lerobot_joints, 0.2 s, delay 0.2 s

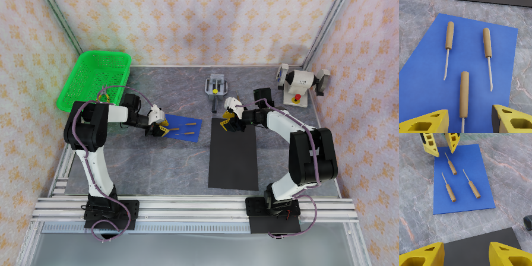R joints 8 87 49 -18 -49 -48, 320 -135 134, 26 80 -54, 95 -32 -1, 31. L joints -5 115 59 -15 57 67, 349 114 38, 5 -85 -53, -100 -7 2, 30. Camera -187 -30 928, 49 0 -87, -2 -100 -1
{"right_j1.pos": 7.8, "right_j2.pos": 87.2, "right_j3.pos": 49.0, "right_j4.pos": -17.8, "right_j5.pos": -49.4, "right_j6.pos": -48.2, "right_grip.pos": 33, "left_j1.pos": -4.8, "left_j2.pos": 115.3, "left_j3.pos": 59.3, "left_j4.pos": -15.2, "left_j5.pos": 56.5, "left_j6.pos": 67.1, "left_grip.pos": 32}

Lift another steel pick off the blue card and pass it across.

{"right_j1.pos": 7.8, "right_j2.pos": 87.2, "right_j3.pos": 49.0, "right_j4.pos": -17.8, "right_j5.pos": -49.4, "right_j6.pos": -48.2, "right_grip.pos": 34, "left_j1.pos": -6.5, "left_j2.pos": 119.0, "left_j3.pos": 60.1, "left_j4.pos": -9.9, "left_j5.pos": 55.5, "left_j6.pos": 64.8, "left_grip.pos": 32}
